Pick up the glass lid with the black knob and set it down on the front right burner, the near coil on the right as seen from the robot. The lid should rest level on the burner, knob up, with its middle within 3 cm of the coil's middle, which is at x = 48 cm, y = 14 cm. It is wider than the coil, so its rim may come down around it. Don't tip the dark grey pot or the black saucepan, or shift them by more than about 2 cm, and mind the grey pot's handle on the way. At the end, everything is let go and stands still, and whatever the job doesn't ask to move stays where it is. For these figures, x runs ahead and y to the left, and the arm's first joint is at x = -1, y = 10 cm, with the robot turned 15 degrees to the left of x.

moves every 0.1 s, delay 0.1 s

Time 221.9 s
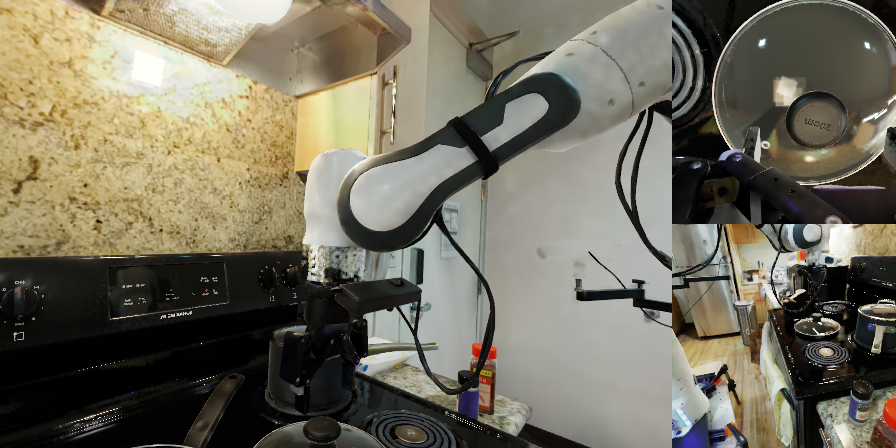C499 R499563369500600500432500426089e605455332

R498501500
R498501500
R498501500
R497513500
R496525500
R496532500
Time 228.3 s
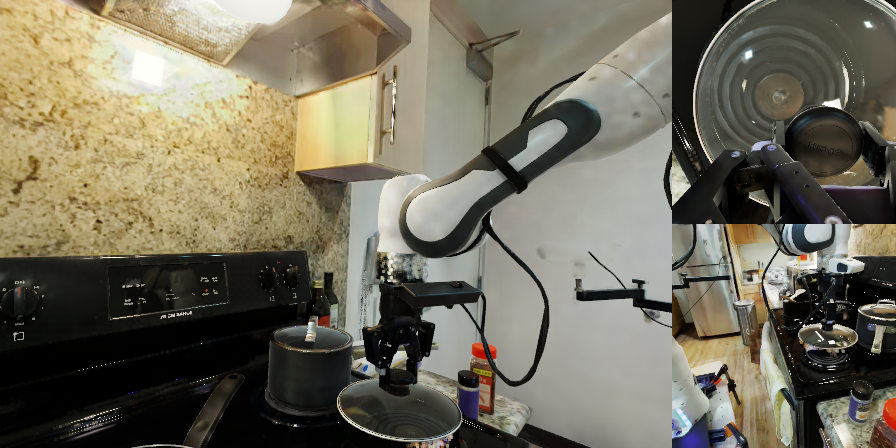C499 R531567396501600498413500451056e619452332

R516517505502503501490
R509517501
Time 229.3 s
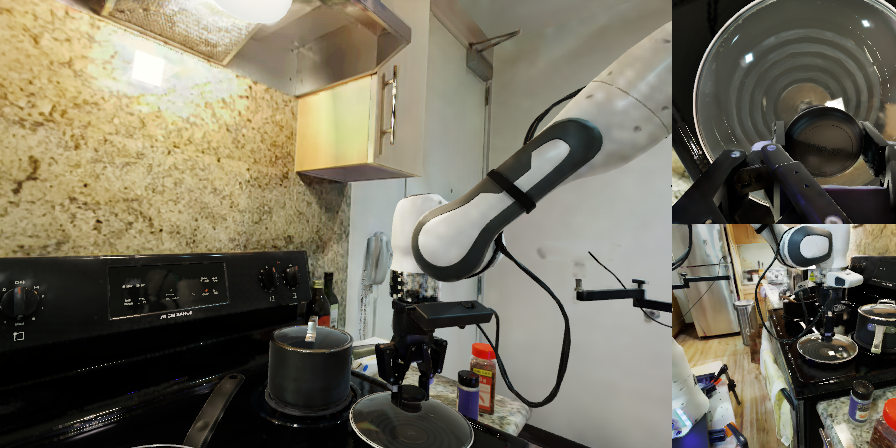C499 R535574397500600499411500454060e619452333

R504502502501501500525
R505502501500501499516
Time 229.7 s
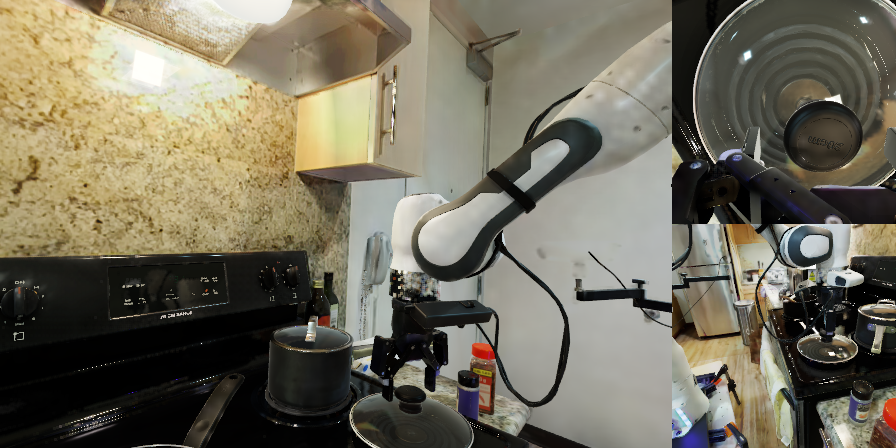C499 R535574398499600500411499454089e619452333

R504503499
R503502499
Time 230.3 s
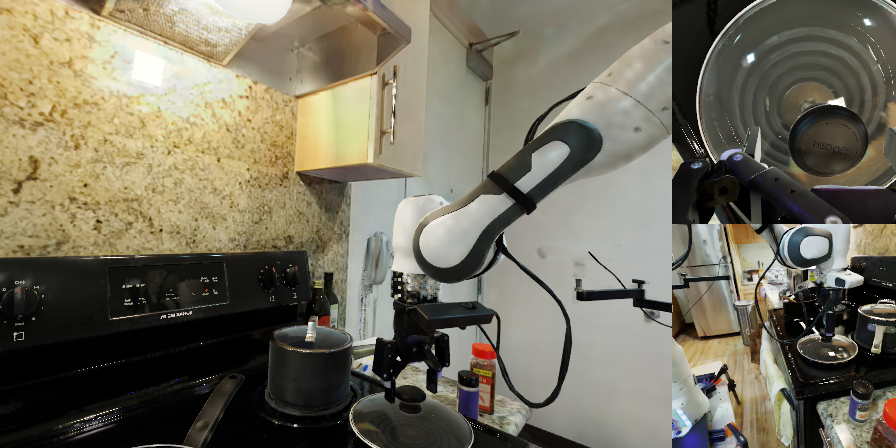C499 R536575398500600500411500454088e619452333

R500489500
R500478500
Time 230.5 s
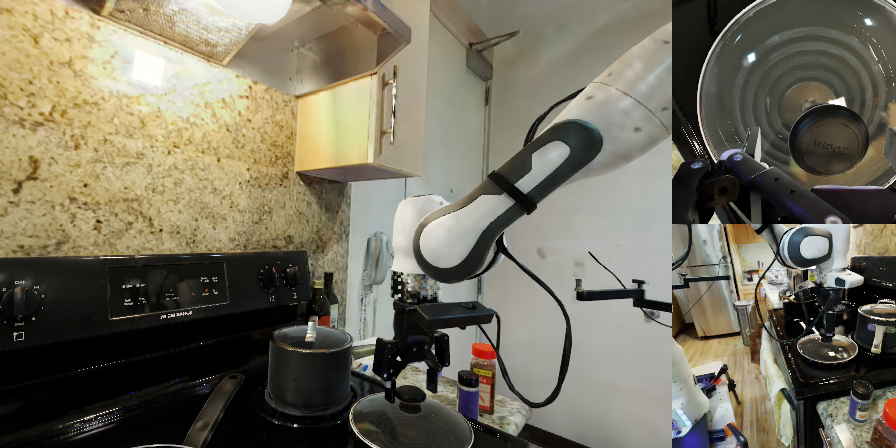C499 R536575398500600500411500454088e619452333

R501461498
R503448497
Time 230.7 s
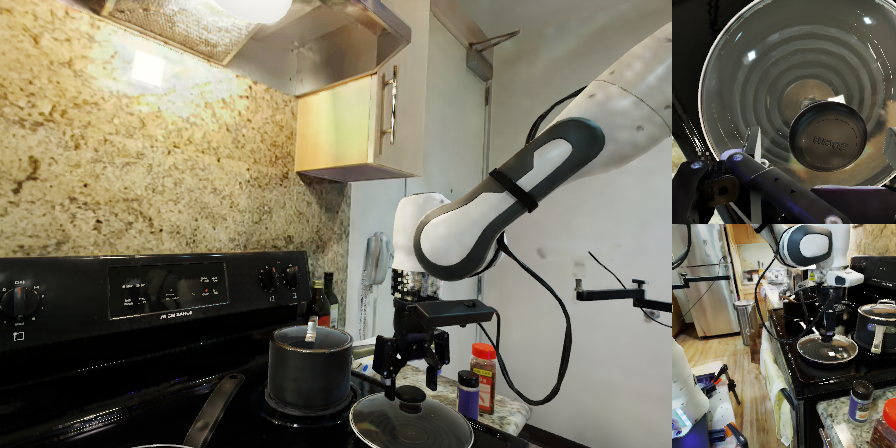C499 R536573398500600500411500454088e620452333

R506443494
R509444491
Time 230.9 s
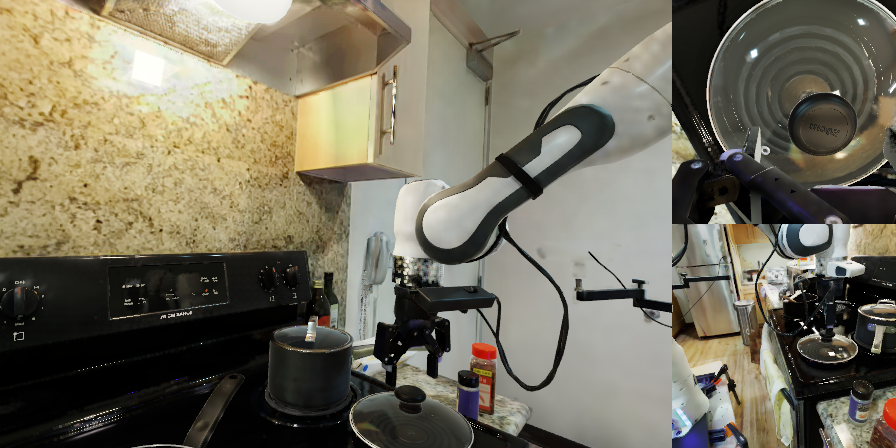C499 R536566398500600500411500454088e623451331

R508461491
R506478493
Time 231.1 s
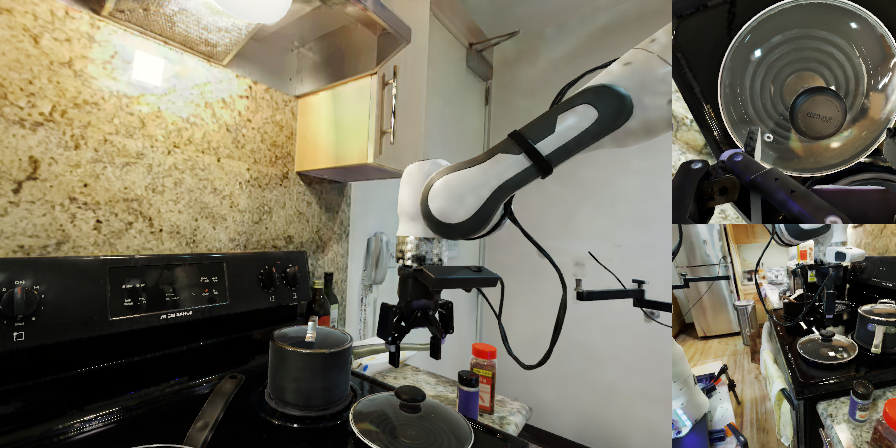C499 R537558397499600501411500454088e627450328

R503491495
R501498497
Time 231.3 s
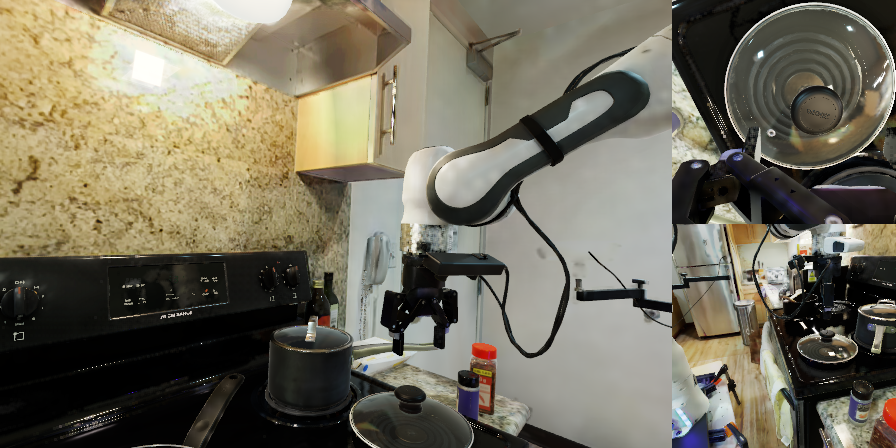C499 R538554396499600501411499454088e630450327

R500501497
R500500497
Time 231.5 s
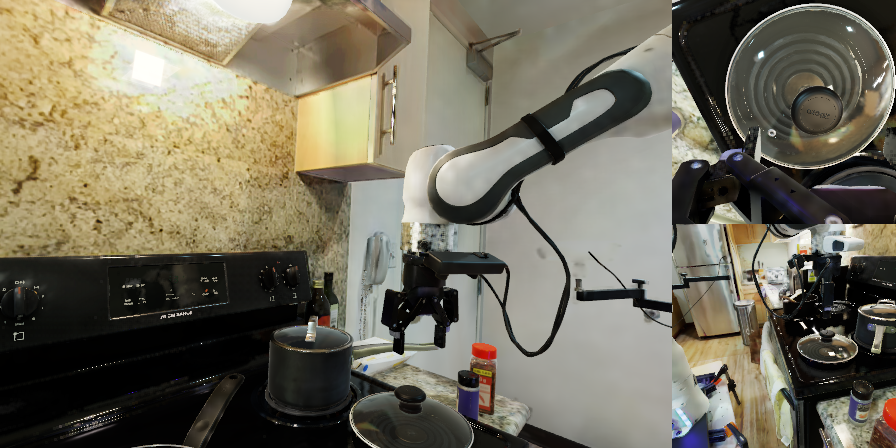C499 R538554396499600501411499454088e630450326

R499500498
R498500499
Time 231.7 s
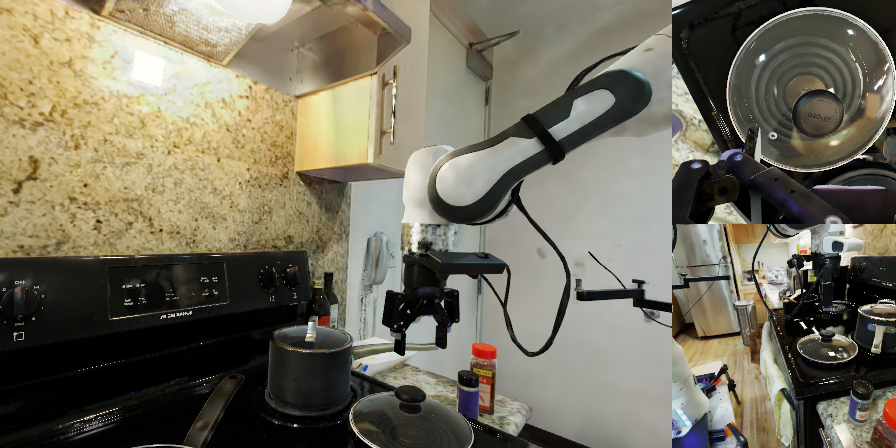C499 R539554396500600500411500454088e630450326

R497499500
R497499501
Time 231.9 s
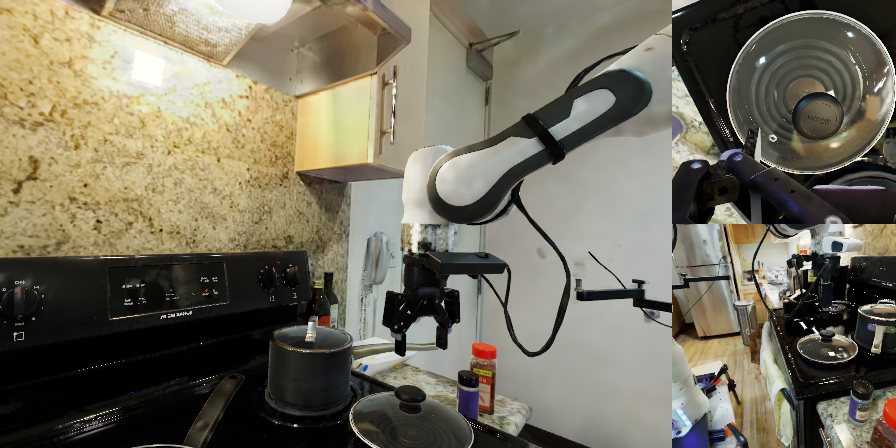C499 R539554395500600500411500454088e630450326

R498499502
R498500502
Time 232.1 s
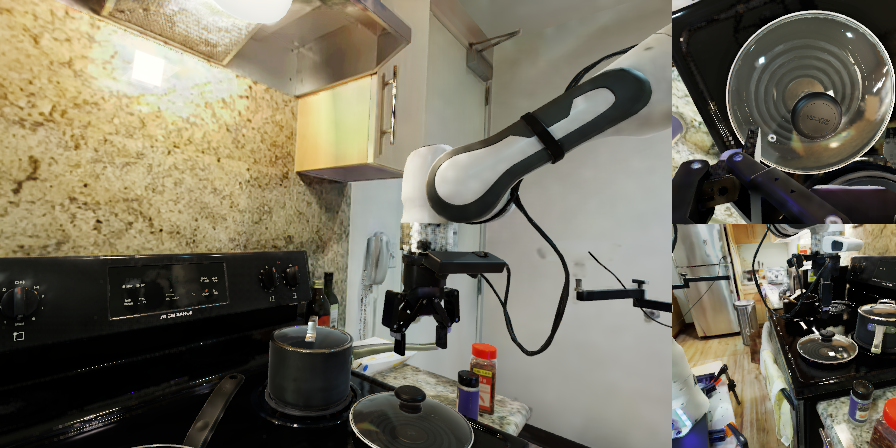C499 R538554395500600500411500454088e630450326

hold
hold
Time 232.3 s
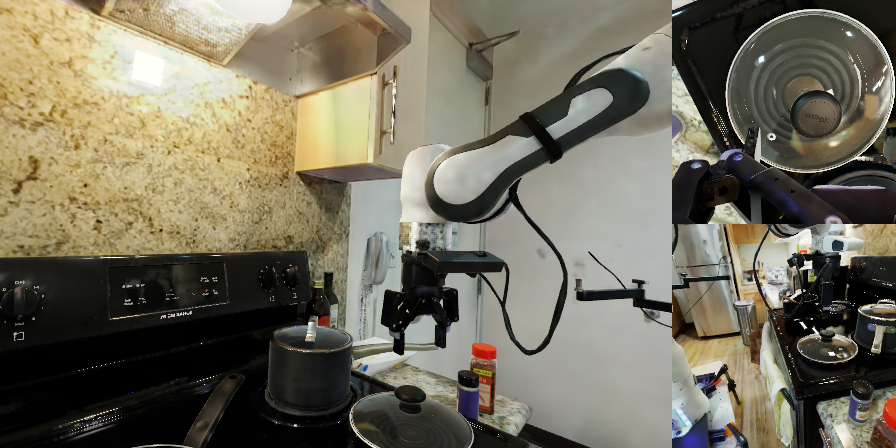C499 R538554396500600500411500454088e629450327

hold
hold
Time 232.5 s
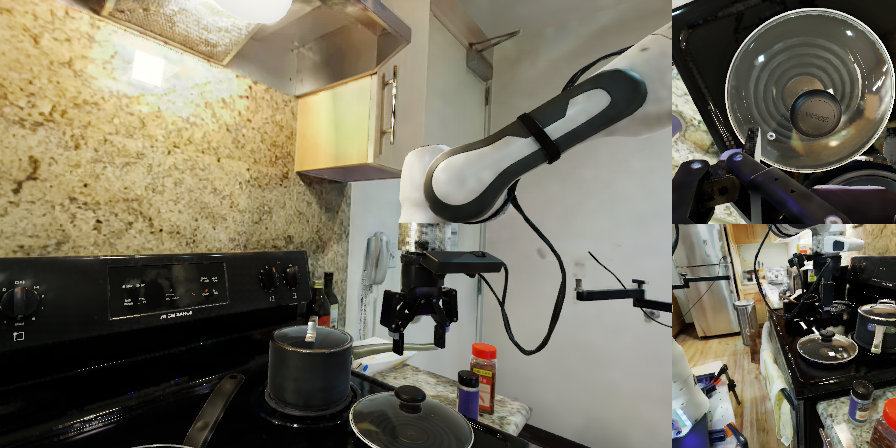C499 R538554396501600500411500454088e629450327

hold
hold
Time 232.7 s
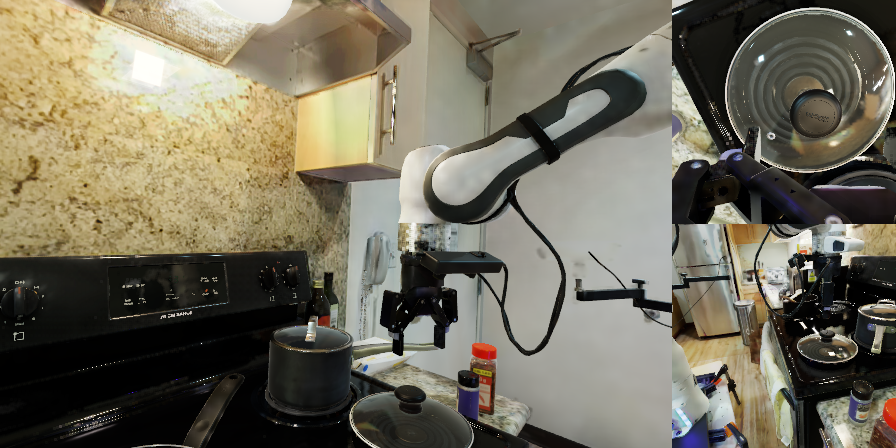C499 R538554396501600500411500454088e629450327

hold
hold
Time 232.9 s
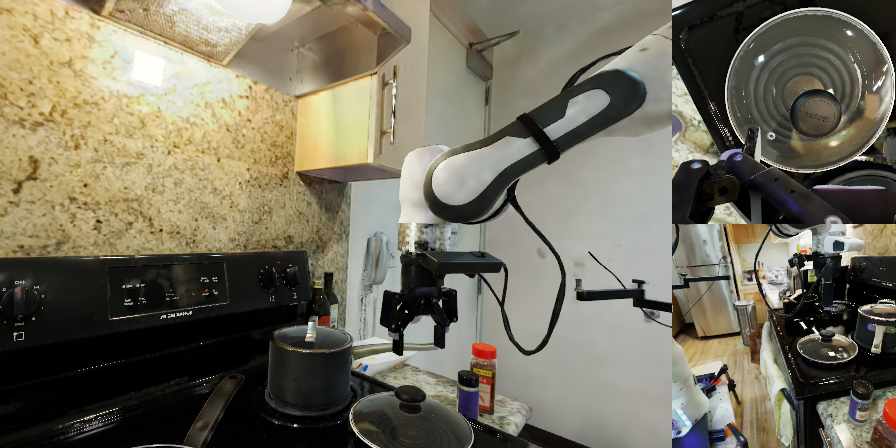C499 R538554396501600500411500454088e629450327

hold
hold
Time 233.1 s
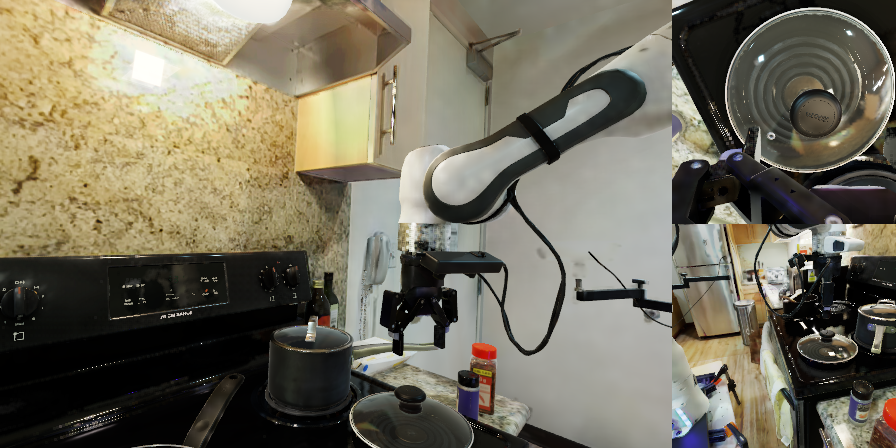C499 R538554396501600500411500454088e629450327

hold
hold
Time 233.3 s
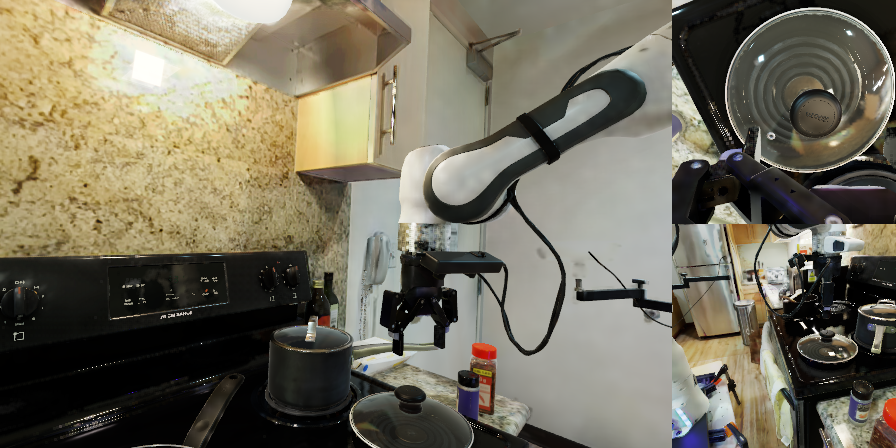C499 R538554396501600500411500454088e629450327

hold
hold
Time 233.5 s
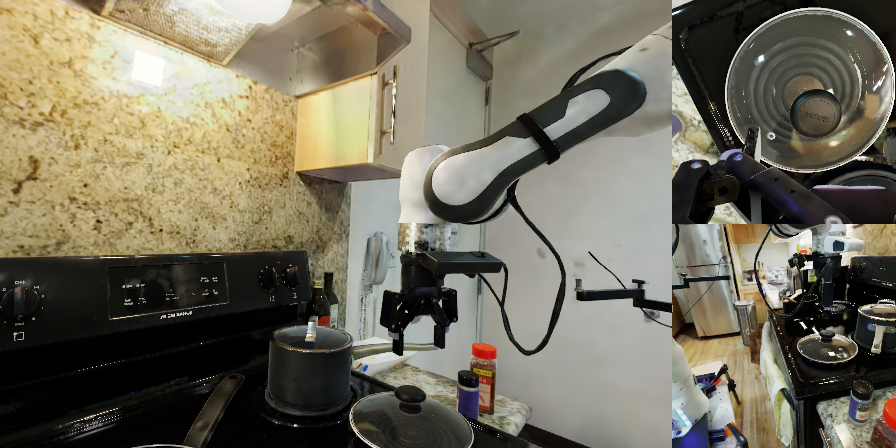C499 R538554396501600500411500454088e629450327

hold
hold
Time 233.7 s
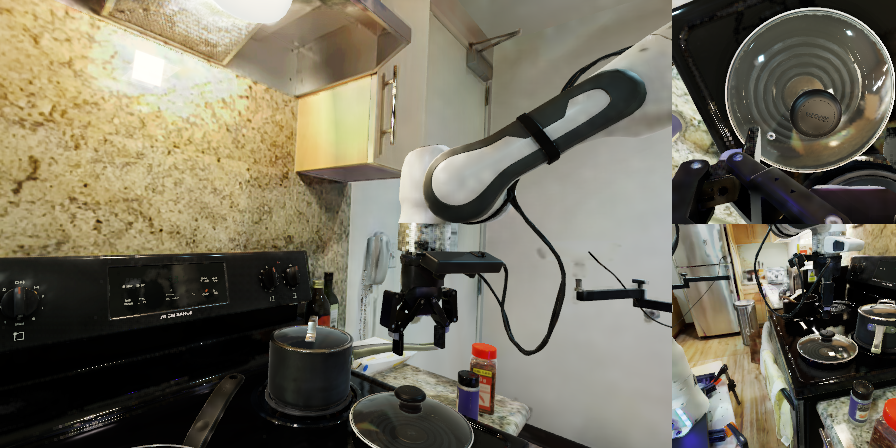C499 R538554396501600500411500454088e629450327

done
